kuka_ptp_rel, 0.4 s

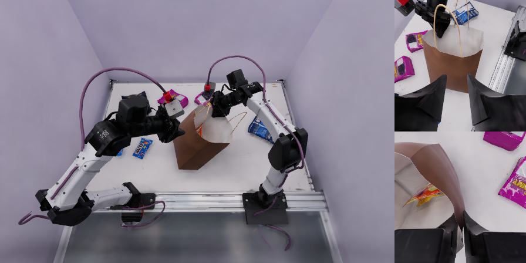R joints 23 103 99 -56 -36 -37, 351 -68 222, 14 70 -70, 95 -30 -11, 7. L joints -44 63 87 -52 18 13, 185 70 383, 40 -80 -44, -91 -42 -7, 39. Camera -163 14 969, 49 -1 -87, -1 -100 1

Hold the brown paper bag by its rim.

R: PTP_REL {A1 -0.06, A2 0.00, A3 -0.02, A4 0.02, A5 0.00, A6 -0.02}
R: GRIP(0.0)
L: PTP_REL {A1 0.06, A2 0.04, A3 0.04, A4 -0.07, A5 0.03, A6 0.02}
L: GRIP(37.7)
